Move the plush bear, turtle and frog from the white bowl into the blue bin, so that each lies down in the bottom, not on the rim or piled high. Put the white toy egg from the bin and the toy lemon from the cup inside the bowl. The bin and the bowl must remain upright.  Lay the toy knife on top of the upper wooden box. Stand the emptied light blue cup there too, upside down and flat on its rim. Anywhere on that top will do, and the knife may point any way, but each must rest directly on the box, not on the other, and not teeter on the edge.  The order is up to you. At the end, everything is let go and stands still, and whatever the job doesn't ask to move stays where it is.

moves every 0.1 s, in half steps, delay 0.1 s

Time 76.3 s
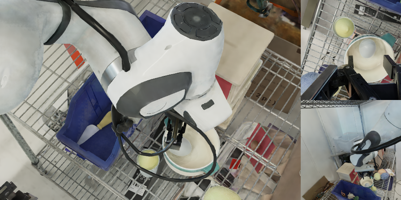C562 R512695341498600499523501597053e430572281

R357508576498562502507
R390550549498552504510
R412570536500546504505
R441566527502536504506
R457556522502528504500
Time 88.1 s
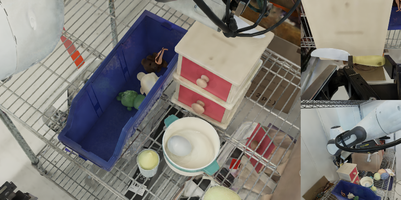C562 R537662389523595521419506558054e442590286

R513568517
R515566519
R515556521
R513536521
R513518521
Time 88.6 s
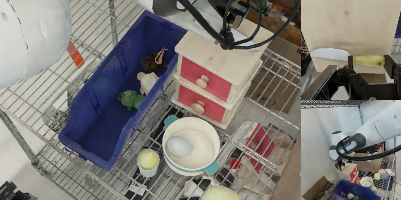C562 R537671388522596519419507558054e442593287

R511506521
R511502521
R511502521
R511504521
R509506518
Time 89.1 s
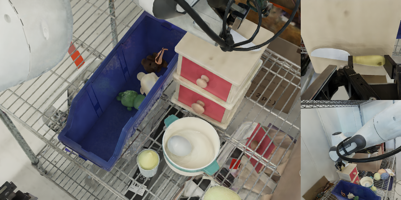C562 R537672389523595520419508558054e443594288

R509508514
R508506510
R504504506
hold
hold
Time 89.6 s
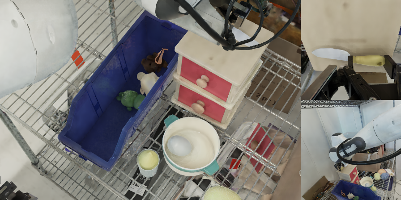C562 R539673391524595521419507558054e444597288

R496500500
R496500498
R496500498
R496500498
R496500498
R496500498
R496500498
R496500498
R496500498498500502516
R496500498498500502516
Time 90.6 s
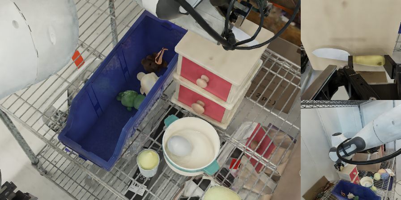C562 R539673391524595522419507558054e444597288

R496500498498500502516
R498500496498500500510
hold
R502498496
R502498496
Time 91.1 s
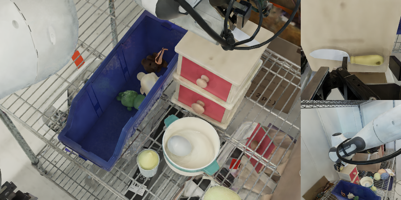C562 R538673391523595522419506558070e444596288

R502498496
R502498496
R502498496
R502498498
R502498498
R498480494
R492464490
R474440459496502504500
R455422426494502510500
R435428377489506518500
R419440340485506523500
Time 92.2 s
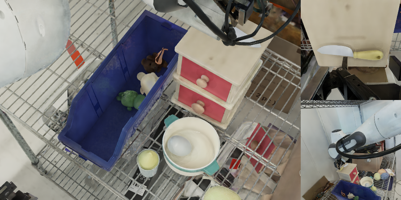C562 R538666387523595520420506559070e442590286

R413460334485506525500
R413474342487504523500
R423486379491502518500
R436494409493500512500
R452500444496498506500
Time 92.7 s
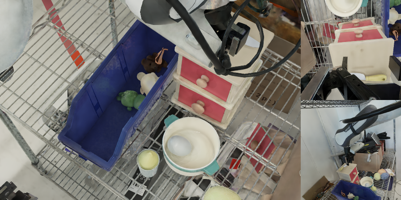C562 R529658364511599512423501563070e435570276

R467502469
R479502483
R488500489
R492500492
R496498492
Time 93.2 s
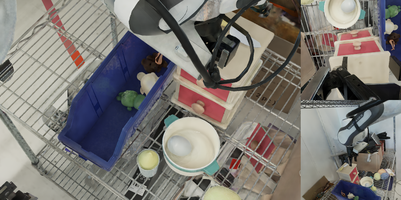C562 R524658359508599511423499564070e433565273

R498496496
R500496498
hold
hold
hold
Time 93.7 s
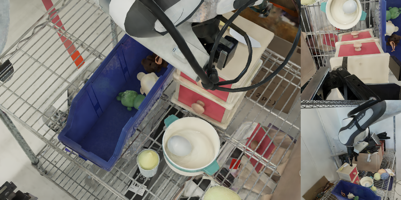C562 R523658358509599511422500563070e432564272

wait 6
R500504500500502502500e502504504
R492518494500508508500e504504504
R483536481501518516500e504506506
R469560469501532526500e506508508
R456582458502546536500e506512510
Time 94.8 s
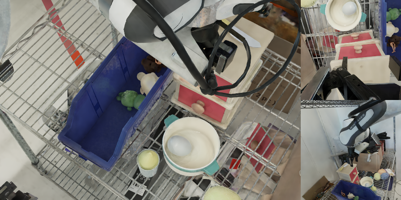C562 R523660356507599511424498565070e432564272

R442596449502558544500e507514512
R432604445502568552500e507516514
R425606441500576556500e507518516
R421602440499584560500e505518516
R420596442499592562500e505518518
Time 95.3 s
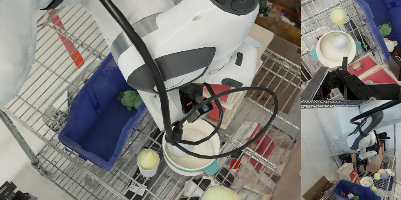C562 R513678345484598514455480587070e433566273

R422586449501596564500e503518516
R430574453501600564500e503516516
R440562459501602562500e501516516
R454552464501604562500e501516516
R465540468503604560500e499514516
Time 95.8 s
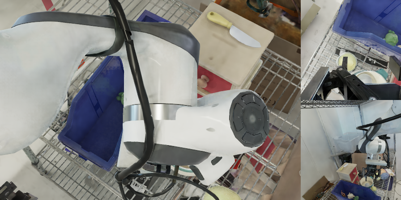C562 R500694333462586533521473594070e434568275

R481530473506602556500e499514516
R497520476508598552500e499514514
R509512478510592548500e499514514
R519504481510584544500e499512514
R527498481512576539500e497512514
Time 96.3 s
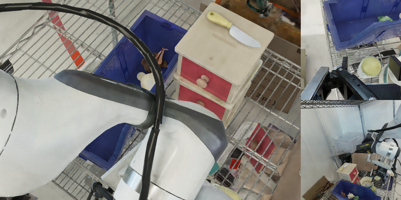C562 R498701325466572560577485562070e434570277

R533494485513568533500e497512512
R532492489511558526500e497510512
R528492495509546522500e498510510
R522490503509532516500e498508510
R516490511507520512500e500508508
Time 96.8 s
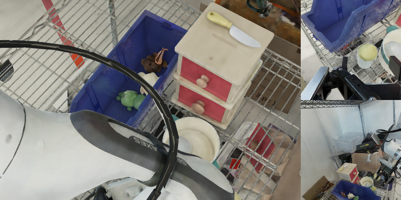C562 R502702319480565574596496529070e434571278

R513490515506512508500
R511490519506508506500
R511490519506506506500
R509490518506506506500
R509492518506506506500
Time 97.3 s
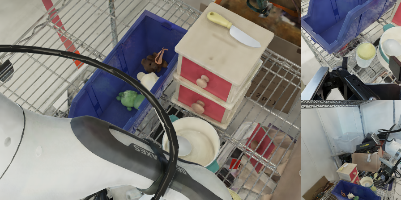C562 R503701319482564575597498524070e434571278

R509494514504504504500
R510498510
R508500506
R506502504
R504502502
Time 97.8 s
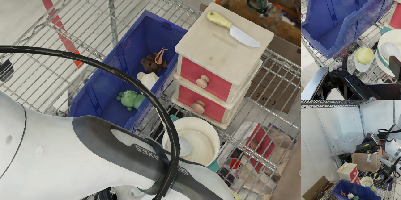C562 R504700320483562577598500522070e434572278

hold
hold
hold
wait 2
R500512500506500502500
R500526502514500503500
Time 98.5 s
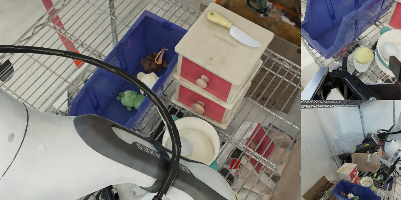C562 R504701321483562577598500522070e435573279

R502562506530500505495
R506594506542498508495
R506612510544498508494
R505616512542498506500
R501596524530498501500
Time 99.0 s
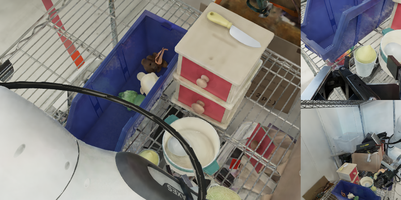C562 R503710322480545587598502521063e445584280

R496570536522496499500
R494542544512496497500
R492524546508496496500
R490514542504498496500
R490514536
